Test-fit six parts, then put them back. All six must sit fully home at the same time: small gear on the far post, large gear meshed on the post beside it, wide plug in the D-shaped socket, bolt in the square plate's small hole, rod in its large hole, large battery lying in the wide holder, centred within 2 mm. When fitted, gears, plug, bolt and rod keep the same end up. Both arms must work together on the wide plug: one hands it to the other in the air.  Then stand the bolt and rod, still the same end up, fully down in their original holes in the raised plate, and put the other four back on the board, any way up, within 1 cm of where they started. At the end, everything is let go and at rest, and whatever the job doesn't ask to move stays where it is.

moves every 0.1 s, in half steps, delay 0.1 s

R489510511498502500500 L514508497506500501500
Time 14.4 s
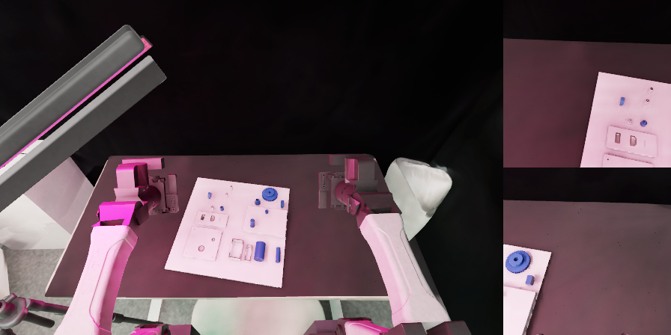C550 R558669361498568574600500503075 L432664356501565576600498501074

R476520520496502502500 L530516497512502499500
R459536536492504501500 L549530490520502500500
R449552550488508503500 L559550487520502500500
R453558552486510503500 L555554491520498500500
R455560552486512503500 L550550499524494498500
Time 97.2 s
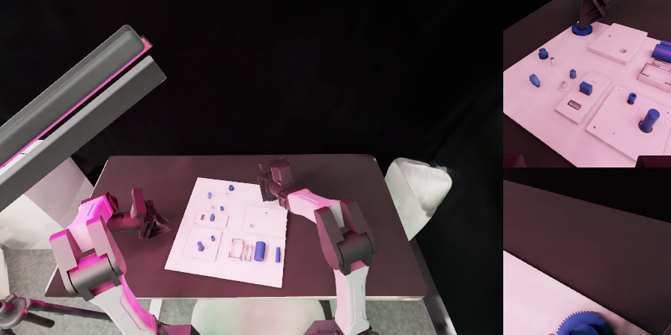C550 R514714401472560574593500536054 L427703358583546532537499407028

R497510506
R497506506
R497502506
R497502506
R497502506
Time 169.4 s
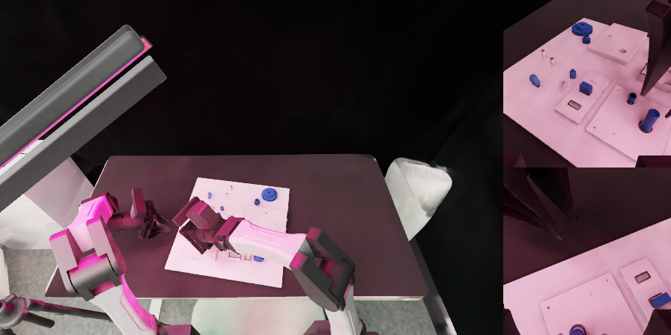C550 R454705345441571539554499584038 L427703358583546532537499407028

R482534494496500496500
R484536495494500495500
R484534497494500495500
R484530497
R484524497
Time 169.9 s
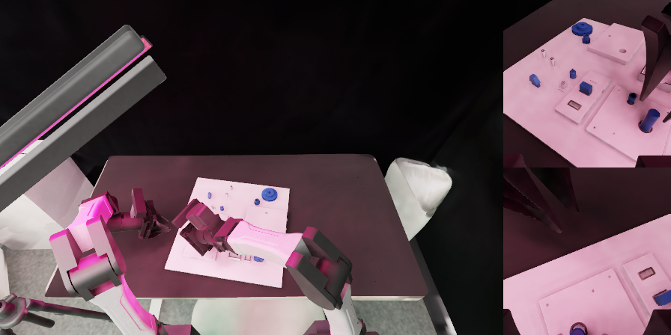C550 R454708345442572538554499584038 L427703358583546532537499407028

R482518498
R482516498
R482516498
R484516497
R490510495
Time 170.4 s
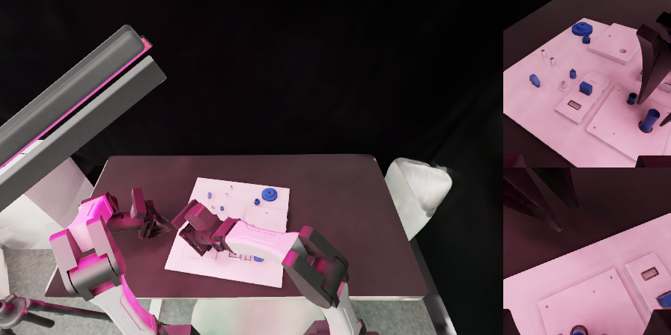C550 R453710345443573537554500584038 L427703358583546532537499407028

R494502497
R496496502
R498496504
hold
hold
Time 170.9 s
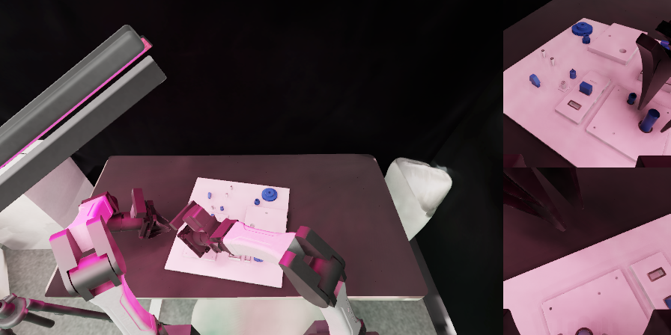C550 R452710344443573537554500584038 L427703358583546532537499407028

hold
R500500502502500500462
R500500502502500500462
R500500502502500500477
R500502502502500500487
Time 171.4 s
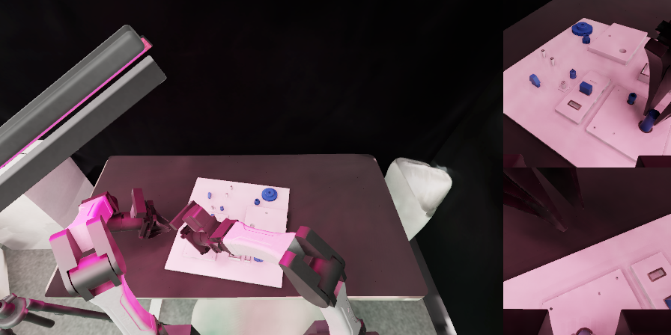C550 R452710344443573536554500584013 L427703358583546532537499407028

R502502502502500500487
R500500502502500500487
R500500502
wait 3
R500486502504500502490
R500470502505500507490
R498452504507500509490
R496436504509500513490
R496414504511500517490
R496392504514500521490
R507366511518502528490
R519356516519504530490
R548392524514510521490
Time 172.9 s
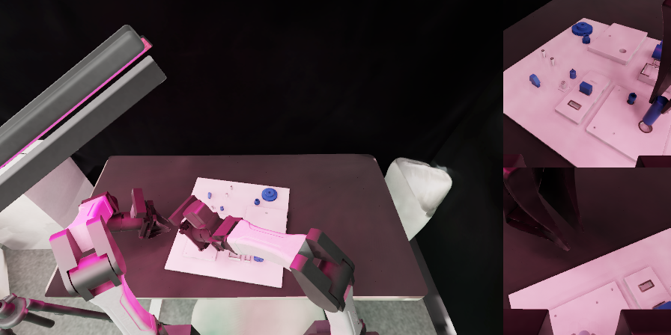C550 R451696345436565541554500584013 L427703358583546532537499407028

R573432533509516511490
R594470545502524502490
R579488535498520498490
R578488531498518498490
R582484525498518500490
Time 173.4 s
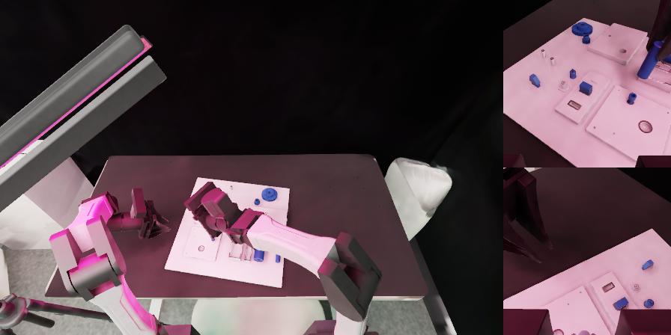C550 R462690352438561550562499578013 L427703358583546532537499407028

R596482529498522500490
R582478525500518502490
R580480525500518502490
R584484524498518500490
R594486529498520500490
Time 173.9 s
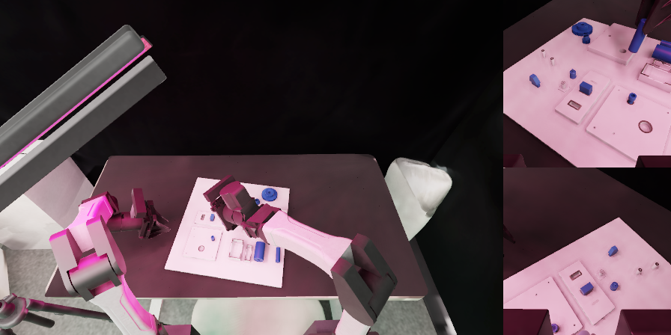C550 R476689358444561556571499571013 L427703358583546532537499407028

R576484521498516500490
R577494519498518500490
R579504517496518500490
R581510515496520498490
R567524516492516495490
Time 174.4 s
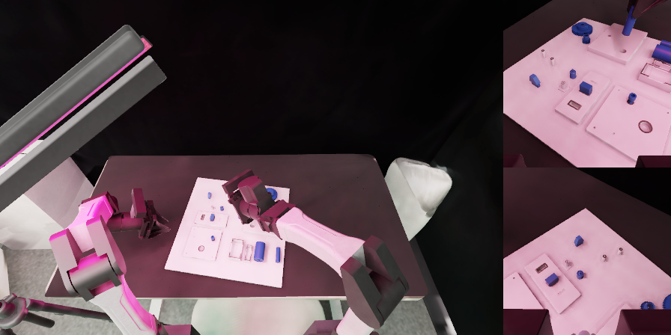C550 R490692365453563562579499561013 L427703358583546532537499407028

R541528508488508495490
R526534500487502493490
R518536496487500493490
R517542493485500493490
R515536493487500493490
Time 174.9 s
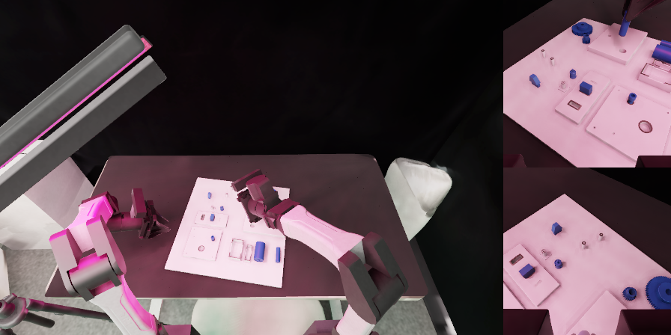C550 R494696367457566561581499558013 L427703358583546532537499407028

R515534493487500493490
R515532493486500495490
R515528491488500495490
R515524491488500495490
R515524491488500495490
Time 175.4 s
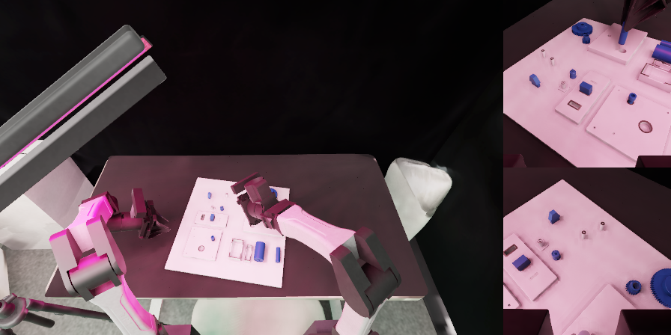C550 R494701367459569559581499558013 L427703358583546532537499407028

R515526491488500495490
R513522491488500495490
R513516491490500497490
R513510493492500497490
R513508493492500497490
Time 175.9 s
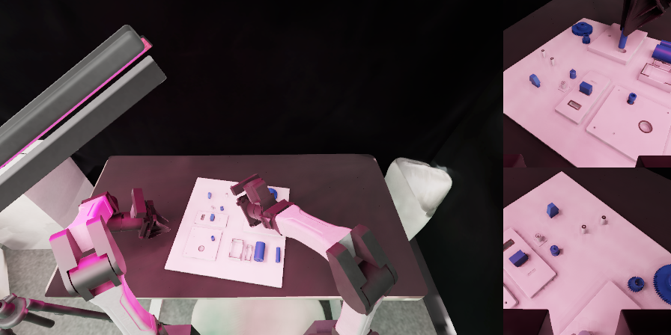C550 R494703366460571558581499558013 L427703358583546532537499407028

R513508493492500497490
R513508493492500497490
R513506493492500497490
R509504495
R502500496
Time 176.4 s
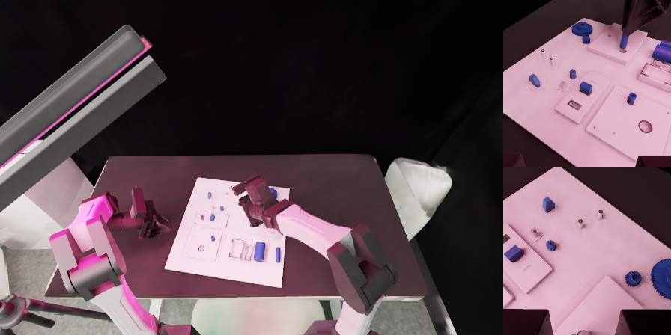C550 R497705366462573556582499557013 L427703358583546532537499407028

R496498500
R494494501
R494492503
R496494504
R498496502
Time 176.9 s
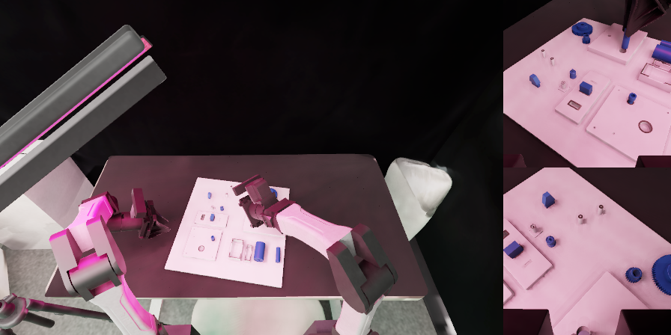C550 R496705365461574555582500558013 L427703358583546532537499407028

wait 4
R498500502
R498504502
R500506502498500500490
R500508500
R500510500
R500510500
R500510500
R500508500
R500508500
R500508500
R500508500
R500506500
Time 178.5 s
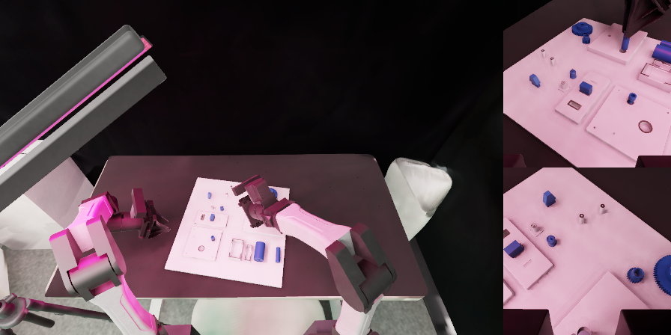C550 R496706365461575554581500558013 L427703358583546532537499407028

R500504502
hold
hold
hold
hold
hold
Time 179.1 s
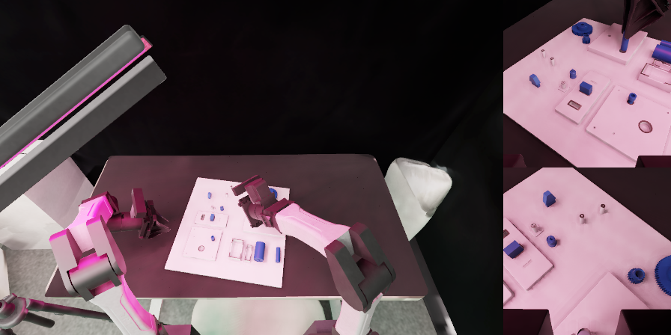C550 R496706366461574554581500558013 L427703358583546532537499407028

R502504498
R502504496
R502504496
R503506494
R505506494
R503504494
R500498498
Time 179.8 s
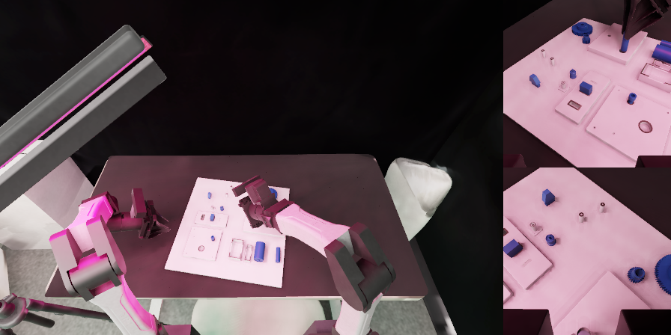C550 R496707365461575554581500558013 L427703358583546532537499407028

R500496500
R500496500
R500496500
R500496500
R500496500
R500496500
R500496500
R500496500
R500496500
hold
R500496500
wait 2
R500498500
R500500500
hold
R500502500
R500504500
R500504502
R498504502
R498504504
R498506504
R498506504
R498506504
R498508504
R496508504
R497508506
R498510504
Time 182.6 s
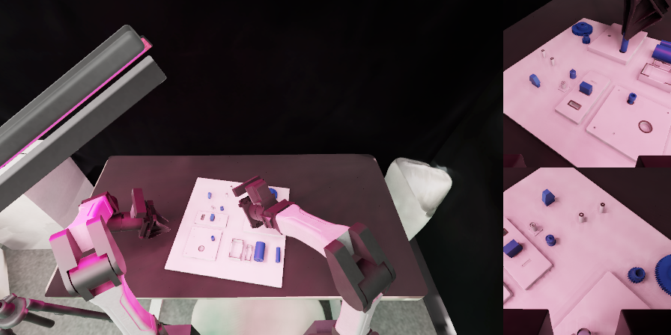C550 R496707366461574555581500558013 L427703358583546532537499407028

R498512504
R498512502
R498512502
R500512502
R500512502
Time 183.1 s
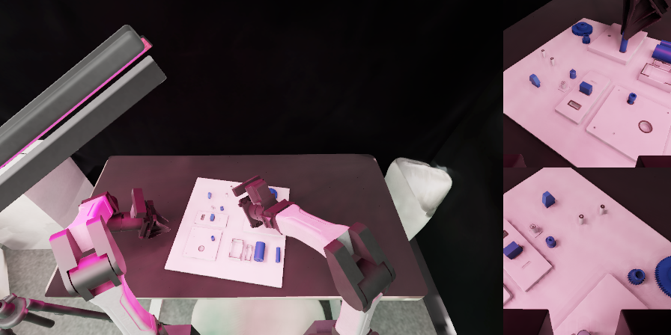C550 R496707366461574555581500558013 L427703358583546532537499407028

R500510502
R500504502
hold
R498496502
R498496502
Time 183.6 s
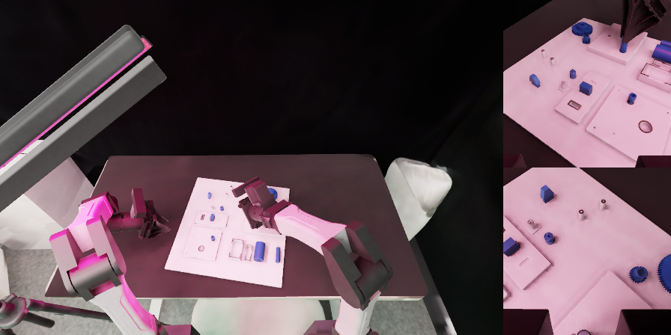C550 R496709366461575554581500558013 L427703358583546532537499407028

R498496502
R498496502
R498496502
R498496502
R498496502
R498496502
R500500502
R500502502
R500506500502500502490
R500508500
R502512498502500502490
R502516498
R502514498
R502512498
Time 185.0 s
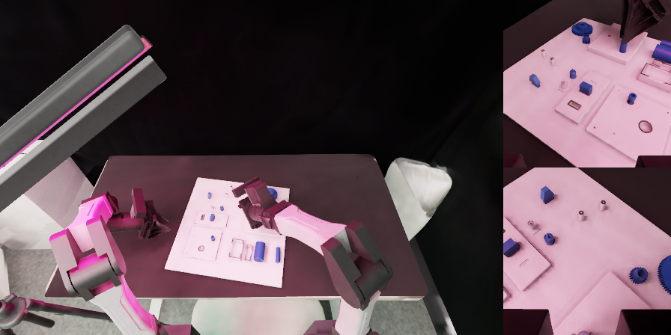C550 R496709366461574555581500558013 L427703358583546532537499407028

R502512498
R502512498
R502512498502500500519
R502508498502500500519
R502506498502500500518
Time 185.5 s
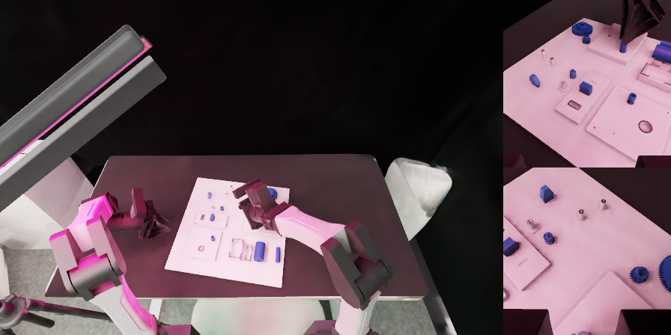C550 R496710366460573556581500558033 L427703358583546532537499407028

R505506494
R505506492
R505502494
R502500496
R502482496502500500500
R502464498506500505500
R494432497513500509500
R486400497523500514500
